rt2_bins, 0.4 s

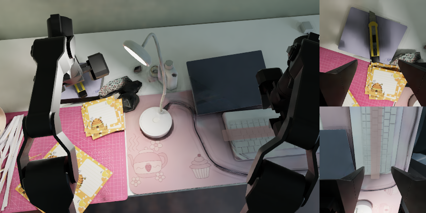R 339 -344 121, 0 -1 -100, -100 1 0, 52. L 514 162 102, 32 7 -94, 30 -95 3, 78. Camera 46 -23 773, 48 -5 -88, -11 -99 0

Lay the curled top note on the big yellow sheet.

0 128 128 128 128 128 128 100 81 105 111 105 155 98 23
